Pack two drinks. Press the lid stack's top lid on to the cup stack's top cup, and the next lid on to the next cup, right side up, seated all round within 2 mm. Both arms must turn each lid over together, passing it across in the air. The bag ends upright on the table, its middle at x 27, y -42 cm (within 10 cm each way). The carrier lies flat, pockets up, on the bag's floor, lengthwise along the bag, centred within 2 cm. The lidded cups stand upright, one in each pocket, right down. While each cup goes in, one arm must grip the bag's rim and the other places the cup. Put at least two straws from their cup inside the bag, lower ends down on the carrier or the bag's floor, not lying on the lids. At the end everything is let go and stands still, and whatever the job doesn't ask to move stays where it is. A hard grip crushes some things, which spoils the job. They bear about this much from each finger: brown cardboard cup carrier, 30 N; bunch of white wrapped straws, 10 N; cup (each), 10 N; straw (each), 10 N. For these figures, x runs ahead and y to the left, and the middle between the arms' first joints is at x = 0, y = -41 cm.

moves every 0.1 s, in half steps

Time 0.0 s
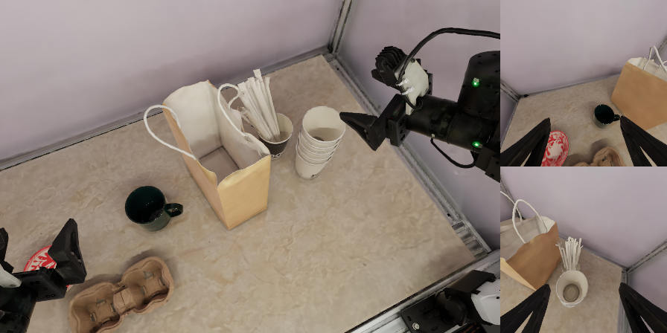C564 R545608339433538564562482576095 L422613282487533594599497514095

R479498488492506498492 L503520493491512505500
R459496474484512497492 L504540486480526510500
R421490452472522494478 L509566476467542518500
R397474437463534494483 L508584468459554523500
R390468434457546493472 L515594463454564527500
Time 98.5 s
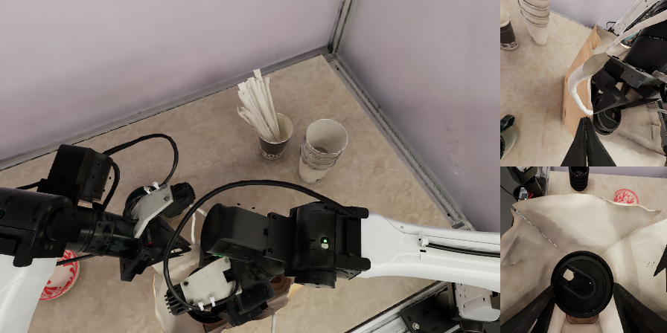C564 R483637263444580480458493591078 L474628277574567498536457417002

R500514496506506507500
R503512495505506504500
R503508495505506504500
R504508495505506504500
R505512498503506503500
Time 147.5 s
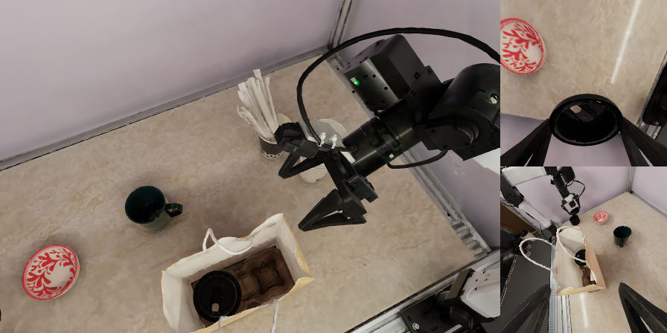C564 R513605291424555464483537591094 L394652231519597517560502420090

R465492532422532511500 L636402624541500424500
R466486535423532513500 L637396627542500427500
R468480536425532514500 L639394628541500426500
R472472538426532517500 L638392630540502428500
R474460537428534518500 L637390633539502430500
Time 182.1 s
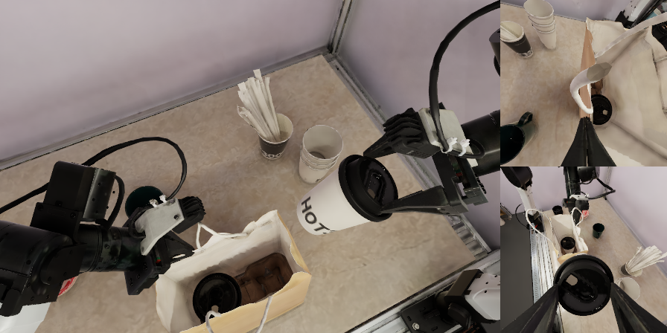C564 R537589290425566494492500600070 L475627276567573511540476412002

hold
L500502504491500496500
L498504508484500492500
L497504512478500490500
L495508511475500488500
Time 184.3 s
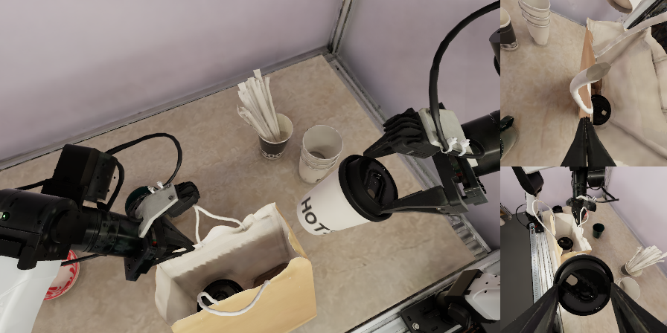C564 R537589290425566494492500600070 L475628277574567499537457418002

L503486493519500515500
L504480491527500519500
L502478490531500523500
L505468489536500523500
L505470494537500524500
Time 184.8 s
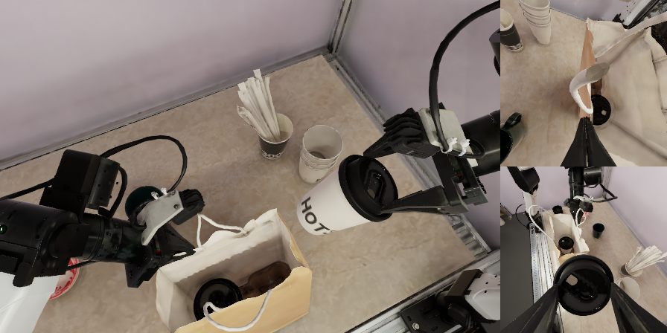C564 R537589290425566494492500600070 L476628276569572503539466414002

L502480496536498523500
L499490502534496522500
L497496505530496521500
L498496508526496516500
L497500512523496513500
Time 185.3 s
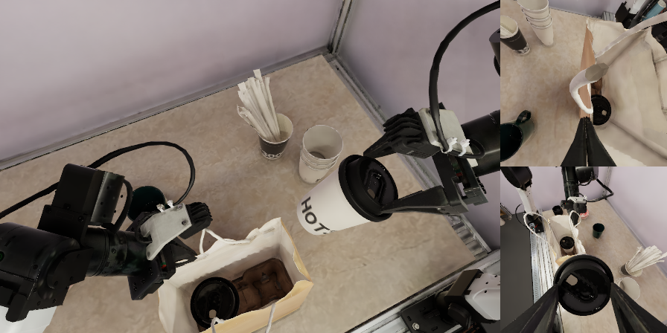C564 R537589290425566494492500600070 L476628274564576510540478411002

L496500514519496511500
L497500512516496509500
L499500513513496510500
L499500511513496510500
L498500510511496509500
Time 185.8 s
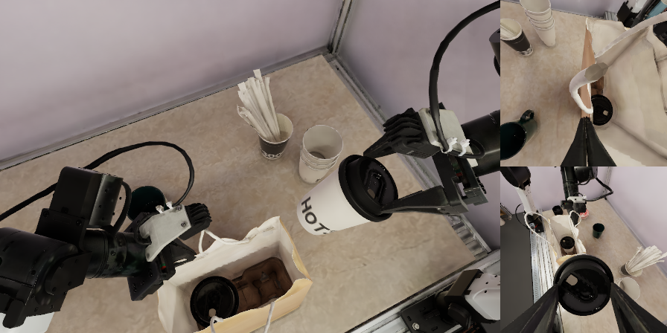C564 R537589290425566494492500600070 L476628274563576512541480411002

L498500510511496509500
L499500506509496509500
L500500504507498508500
L499500502504498506500
L496502500
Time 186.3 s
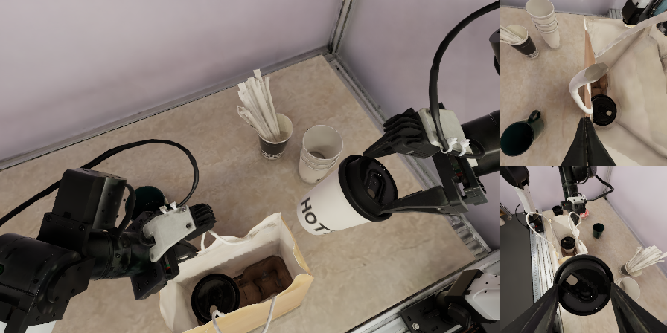C564 R537589290425566494492500600070 L476628276561578517541488410002

L494502499
L495502497
L495502496
L495502496
L495502496
L495502496
L495502496
L495502496
L498502495
L498502495
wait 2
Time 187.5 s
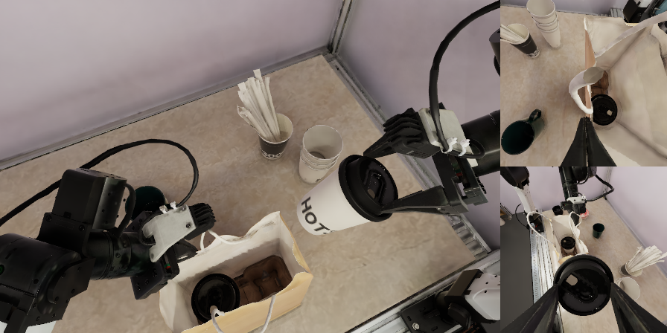C564 R537589290425566494492500600070 L476628275560578517542487410002

hold
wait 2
L501492498504500500500
L502484496510500502500
L502484496515500505500
L503484497520500505500
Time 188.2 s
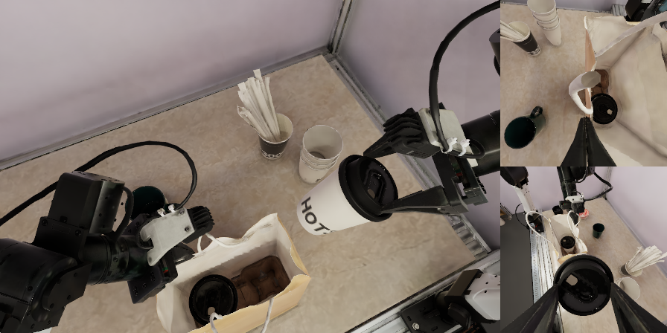C564 R537589290425566494492500600070 L475627274557580519543490410002

L507486503522502504500
L508488512527502504500
L509490519524502500500
L510492520519502498500
L510496520515504496500
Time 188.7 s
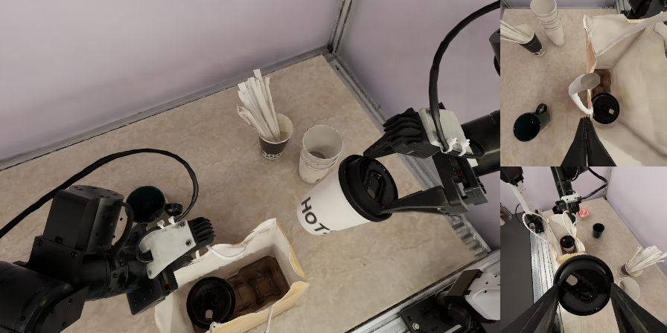C564 R537589290425566494492500600070 L475627273554580524544498410002

L510500520513504495500
L511504518511504494500
L512508517511504496500
L513506519511504496500
L514506517509504495500
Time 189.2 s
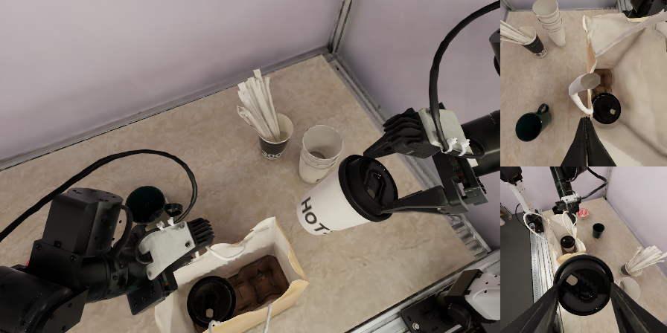C564 R537589290425566494492500600070 L474627273554580526544499410002

L512506517509504495500
L513504515506504496500
L513504515506504496500
L513504515506504496500
L513504515506504496500
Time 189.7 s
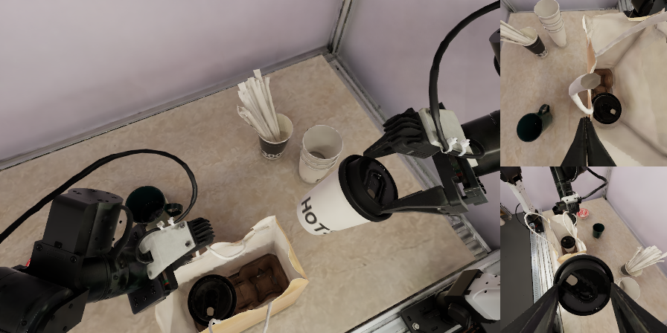C564 R537589290425566494492500600070 L475628273554579527544501410002

L512504512504504495500
L511502509503504497500
L510504507
L509502504
L507502503
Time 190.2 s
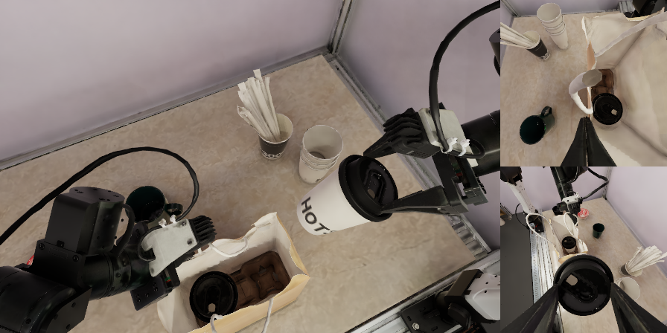C564 R537589290425566494492500600070 L475628275555578529543503410002

L506502501
L505504498
L503504497
L504502495
L503504495
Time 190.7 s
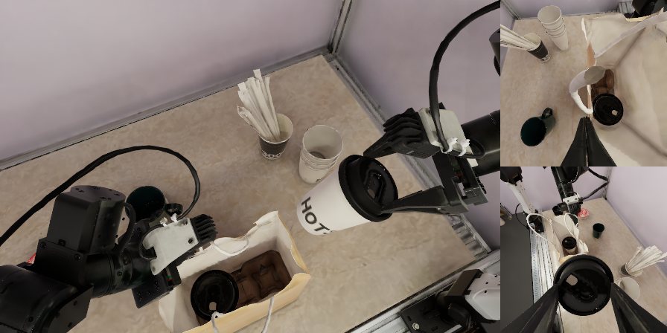C564 R537589290425566494492500600070 L476628275556578529543503410002

L503502495
L500502496
L499504497
L499504497
L499504497
L499504497
L499504497
L499502497
L498490499494500499500
L497476501490500498500
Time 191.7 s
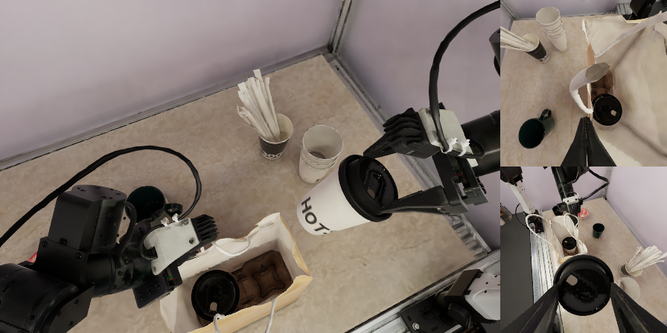C564 R537589290425566494492500600070 L477627275557578527542501409002

L492470507490500498500
L486466511494498499500
L480468504
L482470501
L481470498
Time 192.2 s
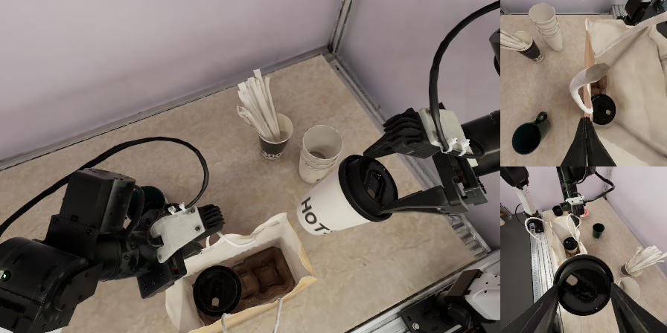C564 R537589290425566494492500600070 L478627276558579521540495409002

L479470502507496499500
L479470503507496499500
L480472506509496500500
L480472506507496499500
L486474507509496500500
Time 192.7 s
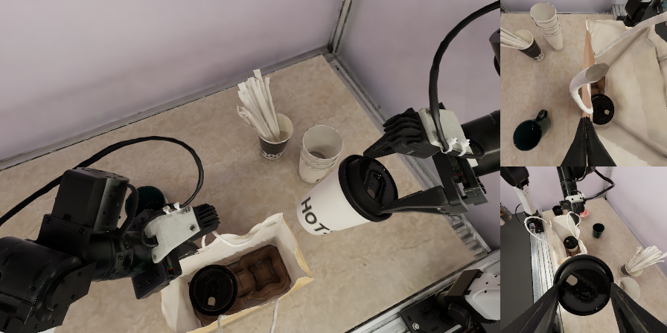C564 R537589290425566494492500600070 L476626277558579521541495409002

L492478503507498499500
L497484501
L498486499
L498488499
L498490499
L498490499
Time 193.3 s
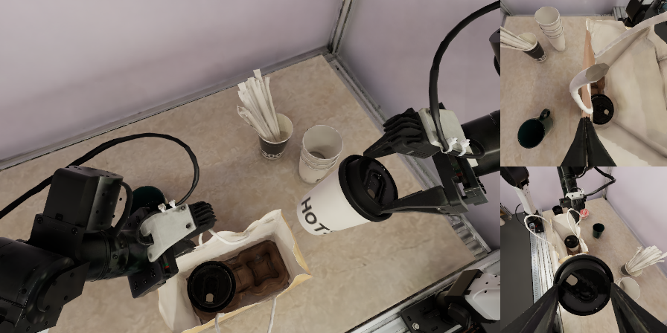C564 R537589290425566494492500600070 L476624277558579523541496409002

L498492499
L500496500
hold
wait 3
L505508498498498499500
L506514496495498497500
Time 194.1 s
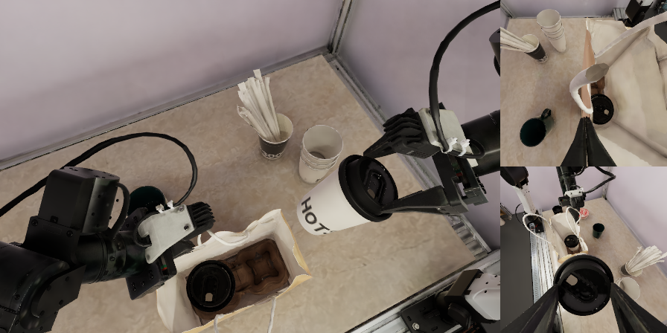C564 R537589290425566494492500600070 L476623277558578524541497409002

L509516495
L510520493493500497500
L512522492493500497500
L512520492494500495500
L512518492494500495500
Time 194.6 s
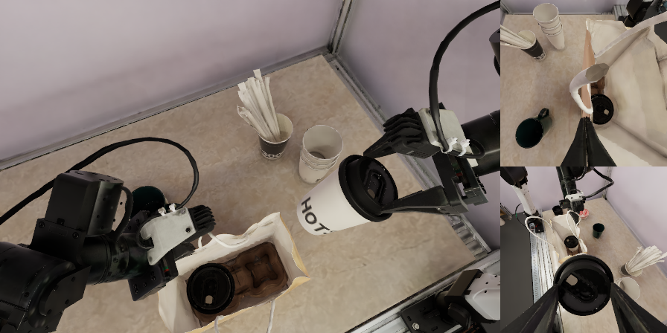C564 R537589290425566494492500600070 L475626276557579522541496409002

L514518493495500496500
L514514493495500496500
L514514493495500496500
L514512493494500495500
L514512493494500495500
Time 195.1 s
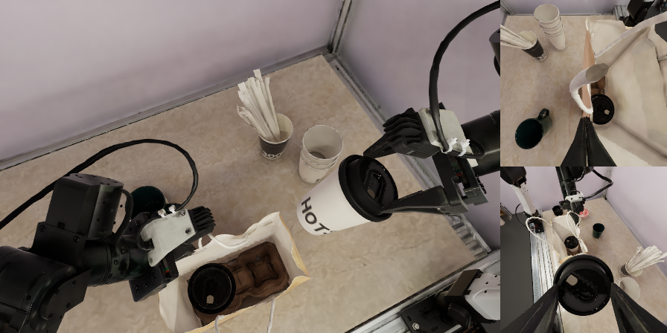C564 R537589290425566494492500600070 L475627276558578524542496409002

L514510493493500497500
L514510493493500497500
L512510492493502497500
L509510495495502497500
L507508494
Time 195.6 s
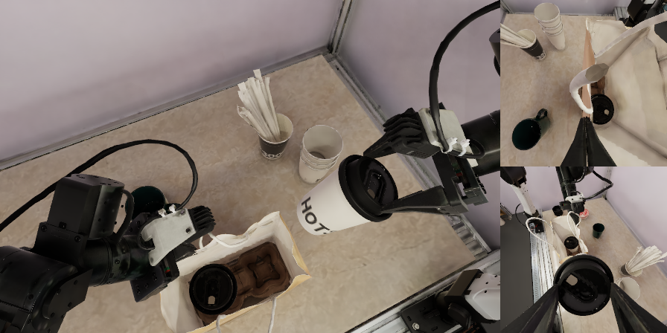C564 R537589290425566494492500600069 L476627276558578523543495410002

L506506496
L506506496
L505506498
L503506497
L503506499
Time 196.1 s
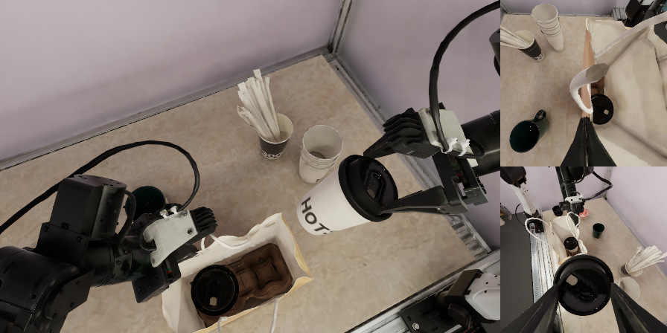C564 R537589290425566494492500600069 L477627276559578522542494409002

L500506500
L500506500
L500506500
L500504500
L500504500
L500504500
L500504500
L500504500
L500504500
L500504500
L500504500
L500502500
L501500498
L501500498498500499514
L501500498498500499511
L498498499500498500508
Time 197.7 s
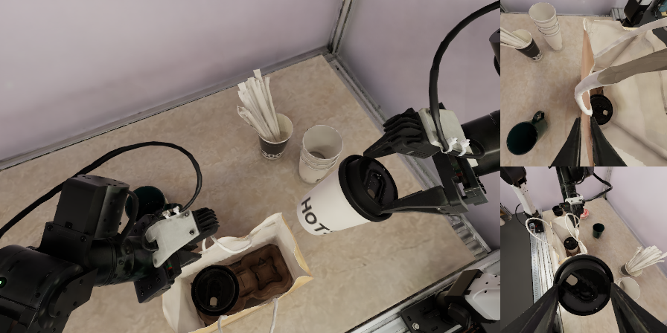C564 R537589290425566494492500600069 L477628275560578521541493409014

L496496500
L496496500
L495496502
L495492502493498497509
L494486504485498493509
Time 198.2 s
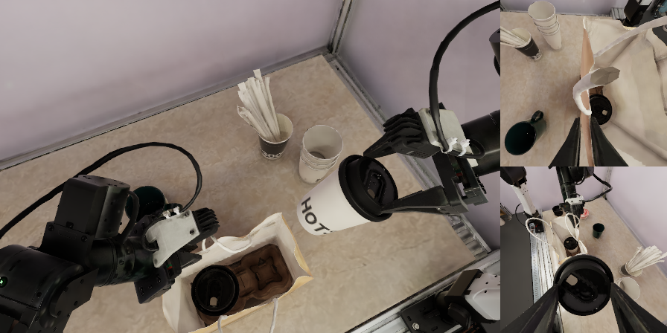C564 R537589290425566494492500600069 L477628275560578520542491410018

L494484504477498487517
L496486505470500484511
L489494499465498481515
L486498498462498478509
L486502491462498478506
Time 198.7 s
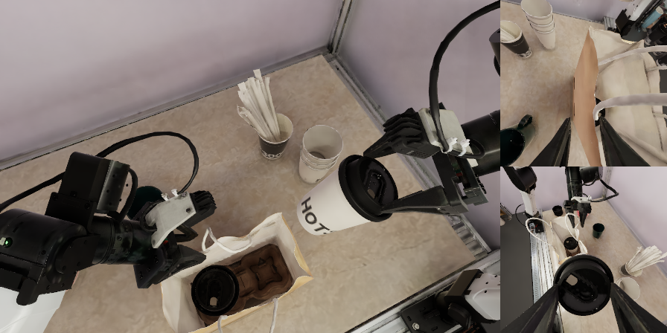C564 R537589290425566494492500600069 L478627277566574508540473412040

L489498491462500478500
L491494491473500483500
L493492490484500488500
L491492485490500493500
L492488490495500496500
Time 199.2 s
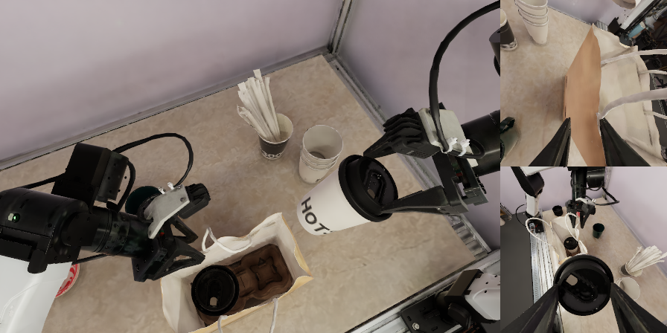C564 R537589290425566494492500600069 L478628277571570498538459417040

L490488493
L491488496
L492488498
L495490502
L497496503
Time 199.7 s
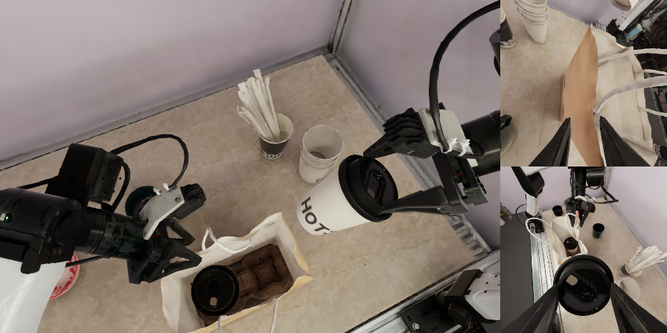C564 R537589290425566494492500600069 L477627276572569497538457418040

hold
hold
hold
hold
hold
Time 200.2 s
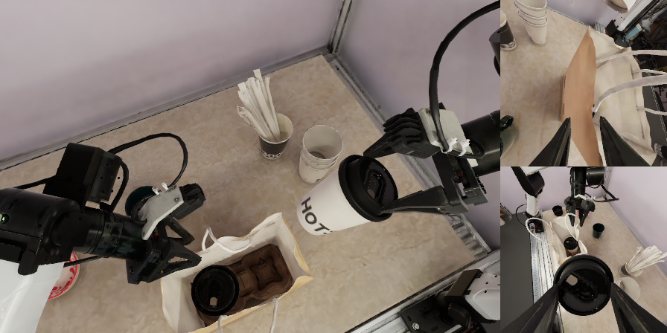C564 R537589290425566494492500600069 L477626276572569498538458418040

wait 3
L499502502499498497495
L499502502497496497495
L500504504497496497494
L500500504499498497494
L500494504501498498495
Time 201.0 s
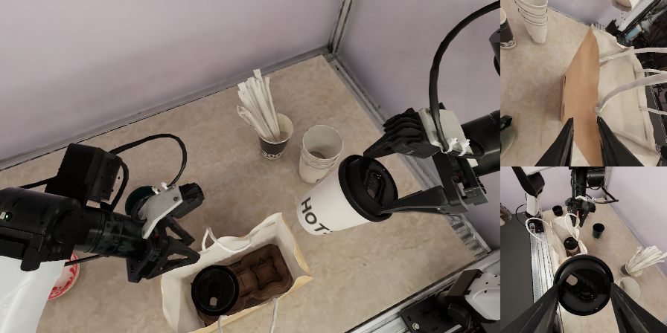C564 R537589290425566494492500600069 L476627276573569497538457418032

L500494504501498498494
L499498506501498498494
L500502504498498499494
L500504504498498499494
L500506504498498499494
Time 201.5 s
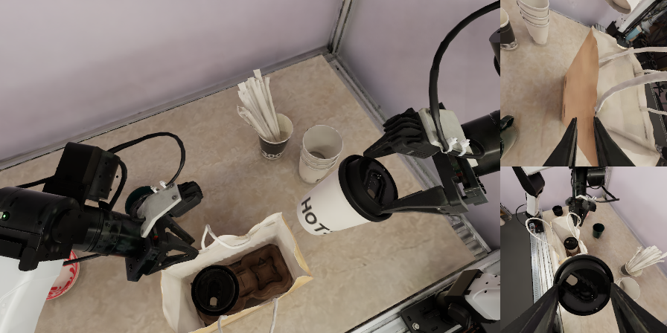C564 R537589290425566494492500600069 L476627277573568498538457418022

L500504504498498499494
L501506503498498499494
L501506503498500499494
L501506503498500499494
L501506503498498499495
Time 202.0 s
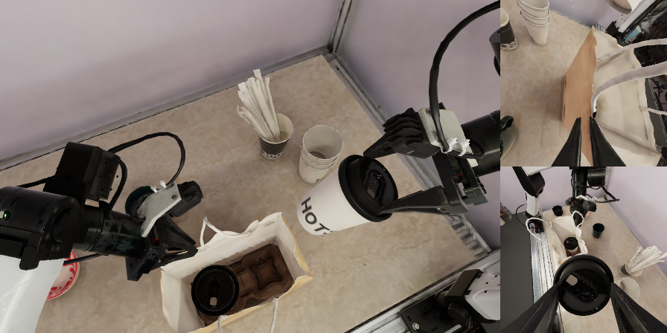C564 R537589290425566494492500600069 L476627277573568498538457418012

L501506503500498500495
L501504503500500500495
L500500500500500500495
hold
hold
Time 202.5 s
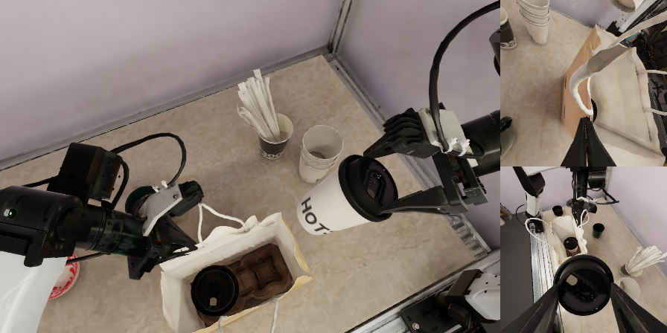C564 R537589290425566494492500600069 L476628277574568497538456419002

hold
hold
hold
hold
hold
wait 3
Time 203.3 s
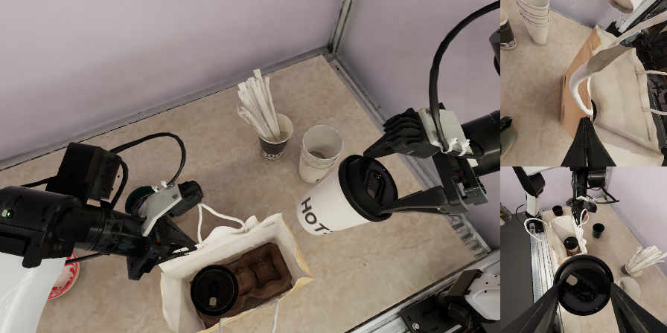C564 R537589290425566494491500600069 L476628277574568497538456418002

hold
R475500488499488502500 L499502502
R451500477498476504500
R425498468497464505500 L499504502
R411494463498458510500 L499508502
R423490467499464513500 L499508502
R427492462501466512500 L499508502
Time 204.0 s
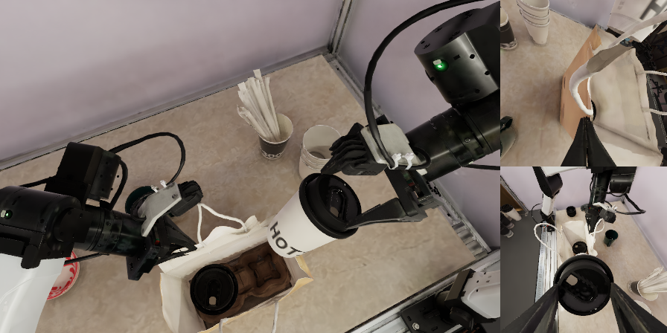C564 R524591285428565477473504596069 L476628277573568498538456418002

R426492459503468508500 L499508502
R425492461506472507500 L499508502
R425512461506480496500 L499508502
R433536463507490485500 L499508502
R445538470510496483500 L499506502
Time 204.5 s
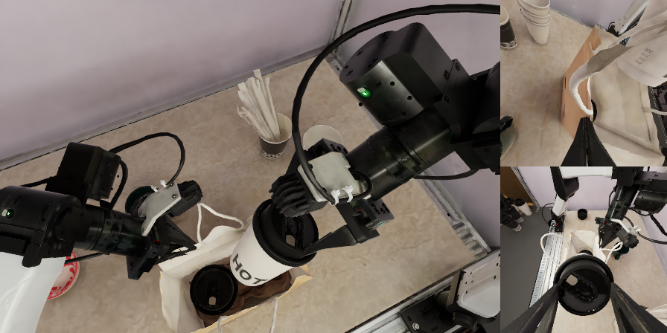C564 R510593277433566467457501590069 L476628278573568498538456419002

R455554479514502475500
R464568492518508471500
R475566497515510472500
R479576497519510469500
R481586498521510468500
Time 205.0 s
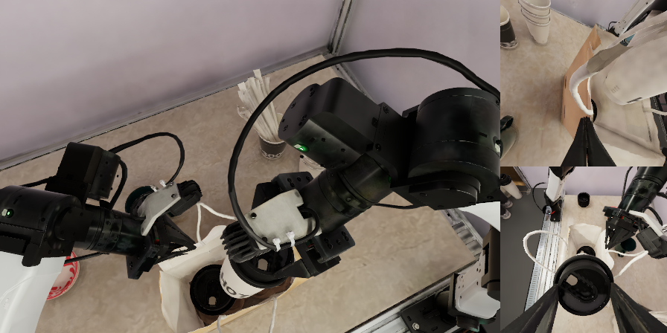C564 R503603272443578473455499590069 L476628278573568498538456419002

R486572502517510473500
R486578502518508471500
R484576510521510472500
R493582510524510467500
R500588509525508465500
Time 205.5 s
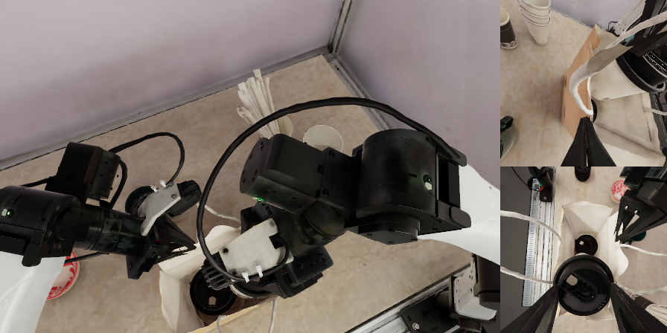C564 R501615270456588482456496590069 L476628278573568498538456418002

R505588513525508465500
R510588516523510464500
R506584516522510466500
R503582512521508468500
R504564511515508476500
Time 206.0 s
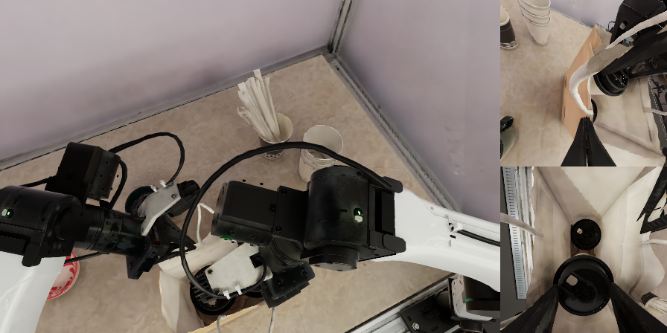C564 R501629270472596493456494589069 L476628278573568498538456418002

R507560510513508477500
R504550511510508483500
R500548509511506485500
R499546506509506486500
R501542507508504488500
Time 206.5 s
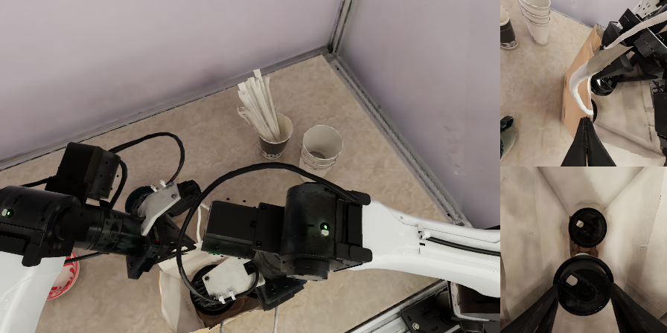C564 R501636270480598496456494590069 L476628278573568498538456418002

R501536507507506490500
R503536508506504492500
R504534506506504492500
R504534506506504492500
R502528505507504494500
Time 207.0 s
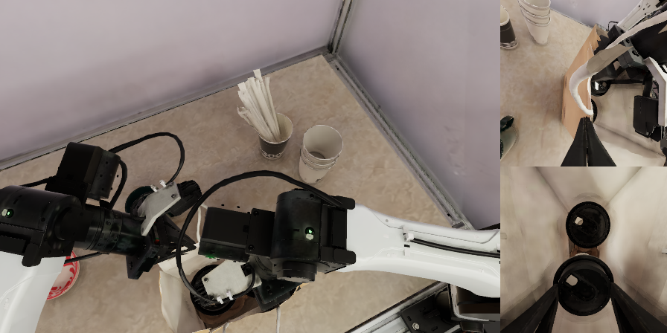C564 R501640271483599497456495590069 L476628278573568498538456418002

R503522503506504496500
R505516504506504496500
R505508504505504498500
R505502504505504498500
R507502503505504498500
